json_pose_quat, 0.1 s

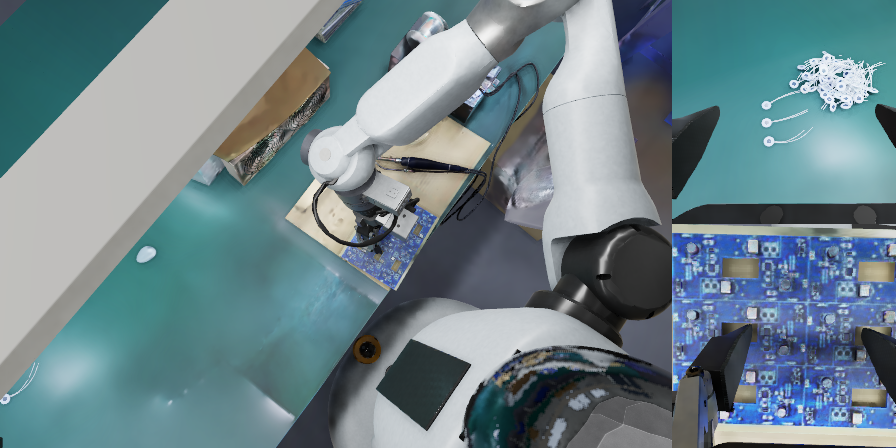R 241 -192 15, -37 -3 -93, -9 100 0, 71. L 541 461 226, 76 -29 -58, -36 -93 -2, 98. Camera 192 42 1032, 14 -18 -97, -80 -61 0
{"right": {"position": [0.241, -0.192, 0.015], "rotation": [0.190, 0.045, -0.981, 0.007], "gripper": 0.071}, "left": {"position": [0.541, 0.461, 0.226], "rotation": [0.077, 0.874, -0.169, 0.450], "gripper": 0.098}}

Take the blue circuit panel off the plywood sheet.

{"right": {"position": [0.241, -0.193, 0.014], "rotation": [0.191, 0.043, -0.981, 0.008], "gripper": 0.066}}
